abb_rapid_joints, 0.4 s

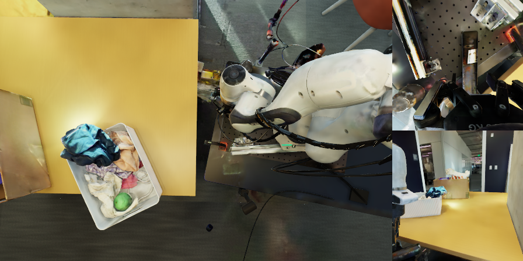R joints -5 -8 -3 -169 7 152 19, 287 -30 132, -14 9 -99, 54 84 0, 70. Camera 392 170 1122, 2 -7 -100, -97 -23 0
MoveAbsJ [-5.3,-8.1,-2.5,-168.7,7.3,152.0,18.7], vmax, fine, tool0;
g_MoveTo 69.7;

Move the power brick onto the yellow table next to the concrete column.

MoveAbsJ [-2.9,6.4,-0.1,-167.5,17.2,164.9,12.7], vmax, fine, tool0;
g_MoveTo 70.1;
